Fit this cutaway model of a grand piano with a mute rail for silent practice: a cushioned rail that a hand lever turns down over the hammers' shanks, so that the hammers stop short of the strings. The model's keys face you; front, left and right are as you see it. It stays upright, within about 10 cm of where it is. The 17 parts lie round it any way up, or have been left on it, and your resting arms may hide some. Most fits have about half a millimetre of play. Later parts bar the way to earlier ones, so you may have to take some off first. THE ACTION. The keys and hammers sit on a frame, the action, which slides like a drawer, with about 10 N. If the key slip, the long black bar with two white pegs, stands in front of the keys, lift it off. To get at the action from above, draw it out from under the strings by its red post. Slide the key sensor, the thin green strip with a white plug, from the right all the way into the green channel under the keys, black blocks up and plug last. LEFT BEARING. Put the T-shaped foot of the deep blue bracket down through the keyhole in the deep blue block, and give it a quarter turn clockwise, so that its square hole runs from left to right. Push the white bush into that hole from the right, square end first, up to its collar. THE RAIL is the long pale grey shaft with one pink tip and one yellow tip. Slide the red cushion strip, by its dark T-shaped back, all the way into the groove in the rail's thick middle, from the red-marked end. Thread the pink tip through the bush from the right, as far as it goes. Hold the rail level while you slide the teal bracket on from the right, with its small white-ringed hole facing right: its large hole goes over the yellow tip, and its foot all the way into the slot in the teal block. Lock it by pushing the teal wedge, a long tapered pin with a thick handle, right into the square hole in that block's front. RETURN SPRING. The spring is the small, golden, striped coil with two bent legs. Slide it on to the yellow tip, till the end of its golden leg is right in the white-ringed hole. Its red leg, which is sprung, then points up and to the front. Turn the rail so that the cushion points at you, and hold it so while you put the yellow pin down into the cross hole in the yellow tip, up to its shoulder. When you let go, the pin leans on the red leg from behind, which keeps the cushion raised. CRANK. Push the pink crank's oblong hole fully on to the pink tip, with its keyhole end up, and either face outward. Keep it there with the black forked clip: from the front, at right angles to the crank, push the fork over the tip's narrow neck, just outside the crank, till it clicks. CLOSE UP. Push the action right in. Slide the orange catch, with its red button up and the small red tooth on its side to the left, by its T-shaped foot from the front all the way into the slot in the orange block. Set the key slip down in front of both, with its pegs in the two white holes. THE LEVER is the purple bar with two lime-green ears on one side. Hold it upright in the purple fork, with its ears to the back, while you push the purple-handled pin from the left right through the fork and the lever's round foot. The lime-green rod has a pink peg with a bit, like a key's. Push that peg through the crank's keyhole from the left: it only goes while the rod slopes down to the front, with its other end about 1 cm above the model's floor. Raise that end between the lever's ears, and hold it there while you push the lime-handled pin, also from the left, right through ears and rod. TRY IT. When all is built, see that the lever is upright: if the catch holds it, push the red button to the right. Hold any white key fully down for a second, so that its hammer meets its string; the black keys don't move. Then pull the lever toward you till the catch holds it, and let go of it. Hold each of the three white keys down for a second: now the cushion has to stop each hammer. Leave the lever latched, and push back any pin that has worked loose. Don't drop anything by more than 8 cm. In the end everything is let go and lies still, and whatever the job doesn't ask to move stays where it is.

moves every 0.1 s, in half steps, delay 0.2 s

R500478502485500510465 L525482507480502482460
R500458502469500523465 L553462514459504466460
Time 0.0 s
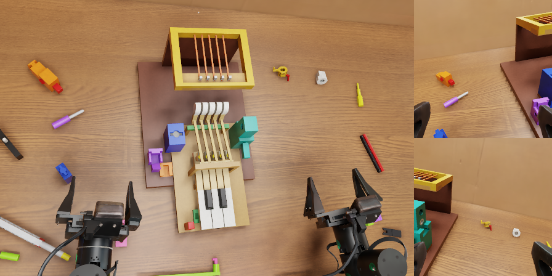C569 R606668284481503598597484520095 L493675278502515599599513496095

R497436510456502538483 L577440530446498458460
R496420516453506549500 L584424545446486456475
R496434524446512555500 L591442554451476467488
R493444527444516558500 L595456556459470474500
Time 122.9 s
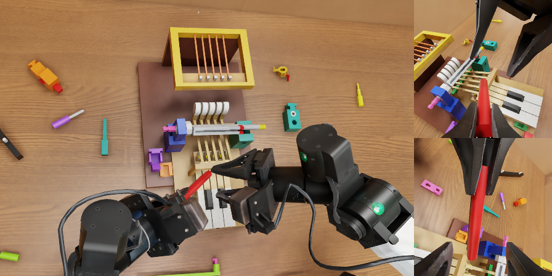C569 R541654275421561509467445577049 L529653270571541557551526418012

L496510504529512527490
L496506504514506516490
L498506502507504509490
L498504502503502506490
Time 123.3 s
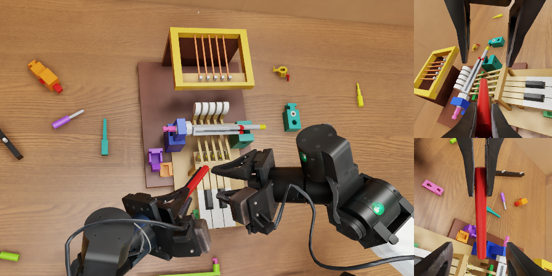C569 R542655275421561509467446577049 L529654270570540560535554423012

L498504502
L498504502
L500504500
hold
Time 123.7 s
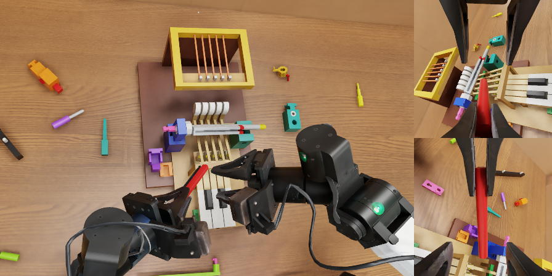C569 R542655275421561509467446577049 L529654270569540560533556424012

hold
hold
hold
hold
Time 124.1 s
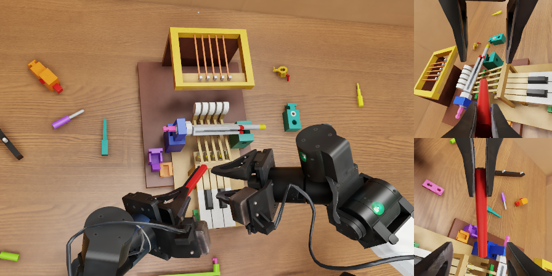C569 R542655275421561509467446577049 L529655270569541560533556424012

hold
R496496502
R492496499502498502500
R488496499
R486496501504498504500
R481500504
R479510506
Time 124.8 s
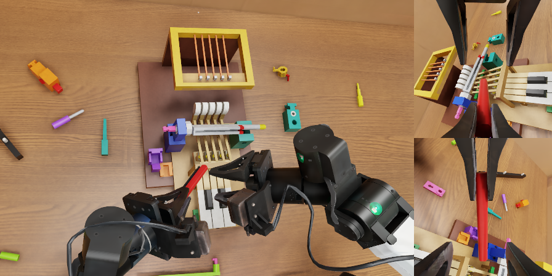C569 R540655274421561508466446577049 L529655270569541559532556424012

R477518504
R481522504
R487524505496506498500
R491526507496508496500
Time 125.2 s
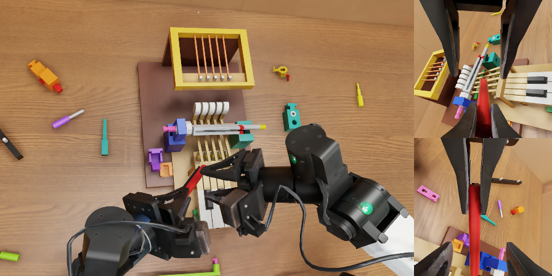C569 R536655274419558507465442574049 L529655270569541559532556424012

R493528507496508496500
R493530507496508496500
R495530506496508496500
R502530504494508495500
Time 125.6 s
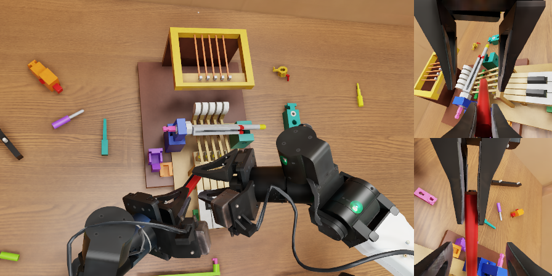C569 R533655275419558507465442573049 L529655270569541559532556424012

R506530505495508493500
R508528503495506493500
R508526503494506495500
R508524503494506495500
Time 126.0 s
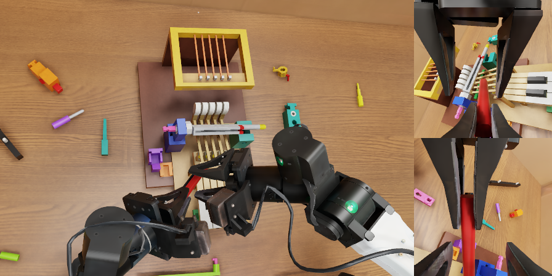C569 R532656275419557508466441573049 L529655270569541559532556424012

R508524503494506495500
R506520503496506496500
R504514502
R502506502
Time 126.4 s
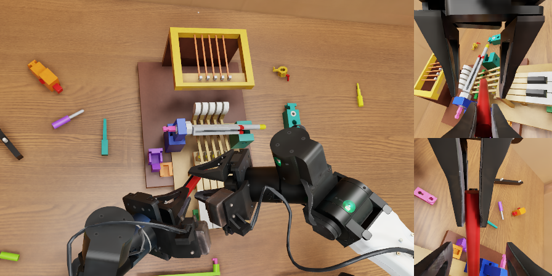C569 R533658275420559508466443575049 L529655270569541559532556424012

hold
hold
hold
hold
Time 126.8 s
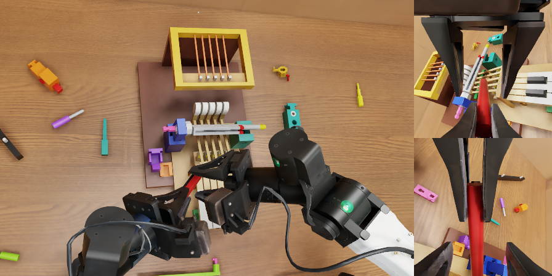C569 R533659275420560509467444576049 L529655270569541559532556424012

R500500500500498500460
R500500500500498500460
R500500500500498500472
R500498500500500500488
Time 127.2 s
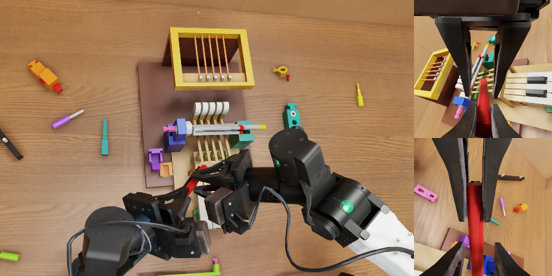C569 R533659275420560509467444576012 L529655270569541560533556424012

R500498500500500500489
R500498500500500500489
R500498500500500500489
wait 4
L500498500500500498533
L500498500500500498533
L500500500500500500522
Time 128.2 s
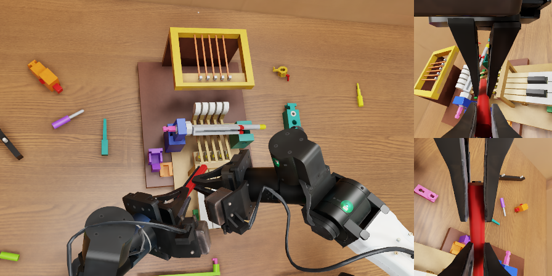C569 R533659275420560509467444576011 L529655270569541560533556424022

hold
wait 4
L474474481504500500500
L450450463506498501500
L425434482494484495500
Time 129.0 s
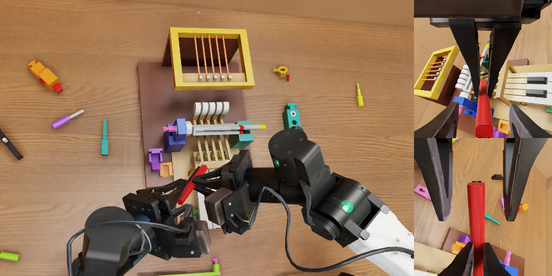C569 R533659275420560509467444576011 L528655270569542559533554423044

L419434506481474490500
L422454536465462484500
L426470553460454482500
L424486556456444479500
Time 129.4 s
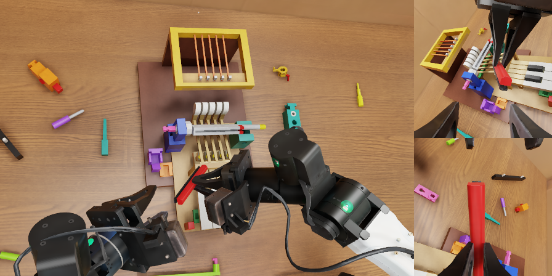C569 R533659275420560509467444576011 L513646268559549564550540423044

L414500557452434479500
R526508537505514494490 L404518556450426477500
R555518572509528487490 L398530554450422477500
R584526599512540479490 L393544547450418477500
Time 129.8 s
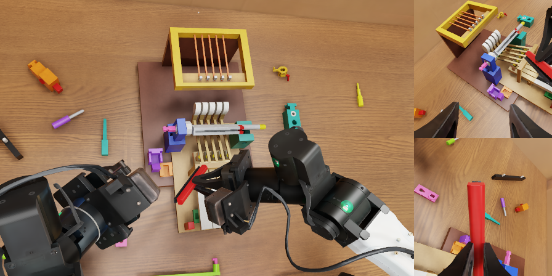C569 R533659275421560509467444576011 L502644278546559566574516434044

R601530609515546473490 L389550543452418477500
R610536604515546471490 L392552535456420479500
R614538598517544470490 L397548527462424482500
R620548587513542469490 L428528517477446492500
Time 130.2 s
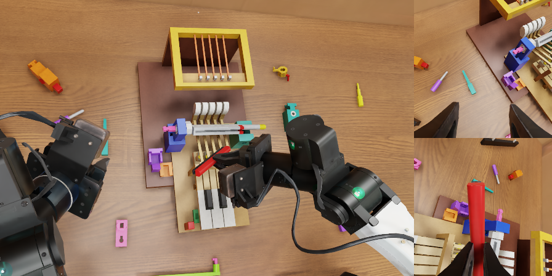C569 R547663291432567529479444580011 L486652286529573562594490467044

R627564576509542467490 L455512507488466497500
R632582562506540464490 L476500503498482502500
R633590552504540464490 L482496502500488502500
R633590540502540464490 L484498502500492504500
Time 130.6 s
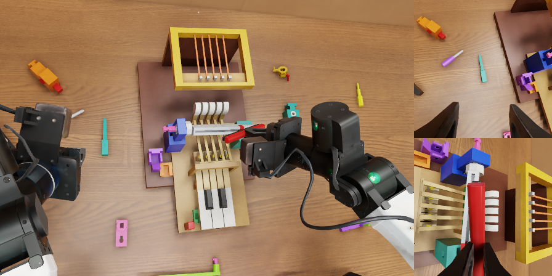C569 R563668303448572546489441580011 L480656288521578559598484487044

R632590530500540464490 L486498501502494504500
R585570513499530470490 L488498501
R538552500499522476490 L492498499
R505530494500514484490
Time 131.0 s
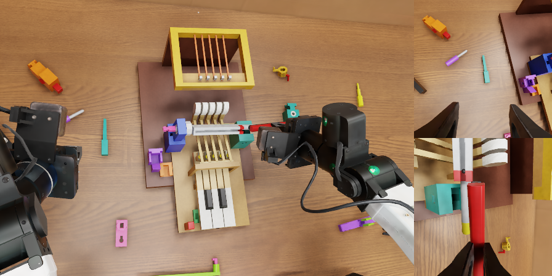C569 R582679310470578555496441581011 L478656288518578560598484490044

R487522491499510490490
R495518493499510494490
R504514496498508496490
R510512499498508498490
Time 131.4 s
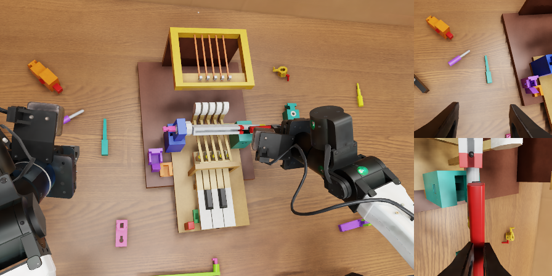C569 R581682310478580557495441581011 L477656288517578560598485491044

R508510497
R506510497
R506510497
R506510497
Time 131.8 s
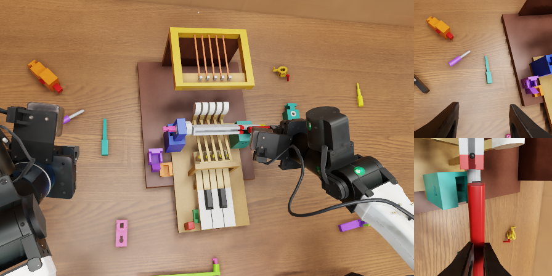C569 R581682310480580557497441581011 L477656288517578561598485491044

R504510496
R502510496
R502510496
R500506496
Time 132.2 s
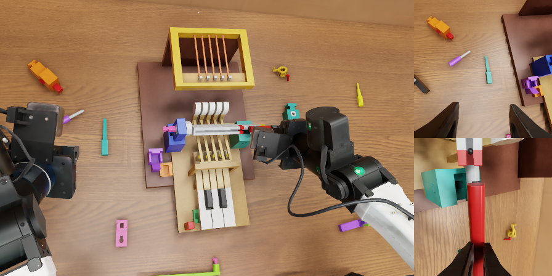C569 R582683310481580557498441581011 L477656288517578561599485491044

hold
hold
hold
R494500499502500500490
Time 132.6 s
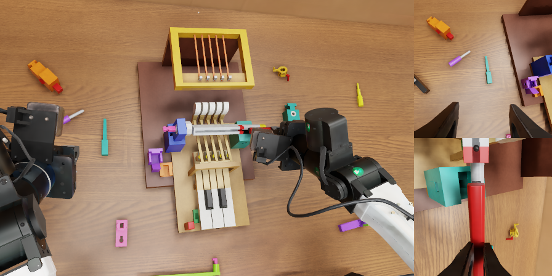C569 R582684310482580557498442581011 L477656288517578561599485491044

R488498499
R490498499
R490496499504502500490
R488496499
R490498497
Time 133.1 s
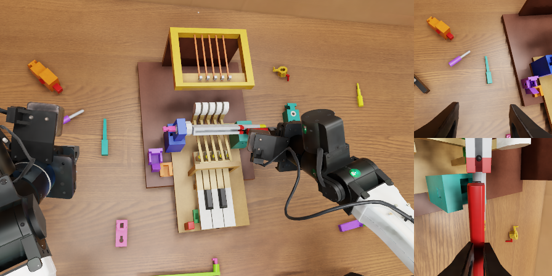C569 R581684310481580557498441581011 L477656288517578561599485491044

R496496500
hold
hold
hold
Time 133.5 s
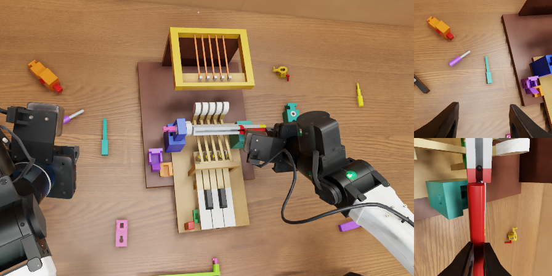C569 R579684309482579558498440580011 L477656288517578561599485491044

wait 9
R502498502498500500490
R504498504496500502490
R504498504
R499494508
R497492508
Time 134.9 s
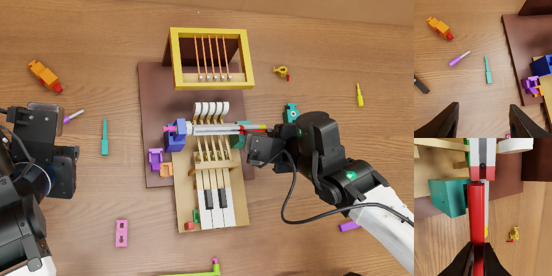C569 R580684308483580557498442581011 L477656288517578561598485491044

R497492508
R497492508
R499494508
R500498504
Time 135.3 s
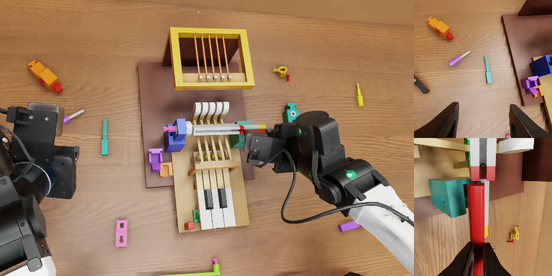C569 R579684309482580557498441581011 L477656288517578561598485491044

hold
hold
hold
hold
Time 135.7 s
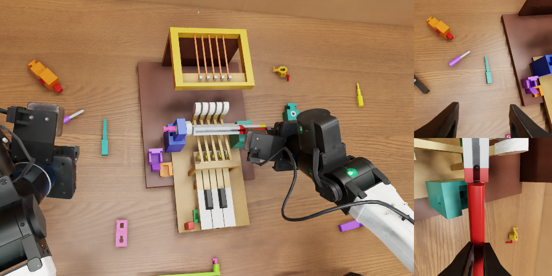C569 R579683309482580557498442581011 L477656288517578561598485491044

R496498500
R492498499
R488498499
R484498496
R482498496
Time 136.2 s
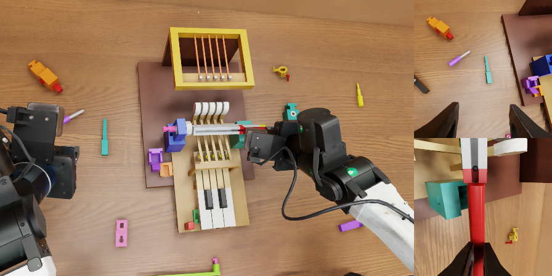C569 R579683310481580557498442581011 L477656288517578561598485491044

R480498496
R482498496
R484498496
R488498497
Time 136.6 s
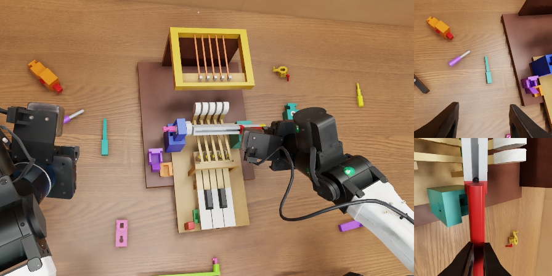C569 R577683309480580556498442582011 L477656288517578561598485491044

R490498497
R490500497
R490500497
R490500497
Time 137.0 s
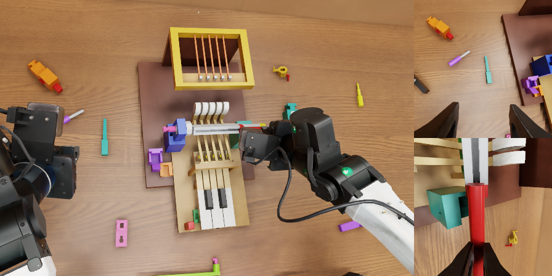C569 R576683309482580557499442581011 L477656288517578561598485491044

R490500497
R494500497
hold
hold
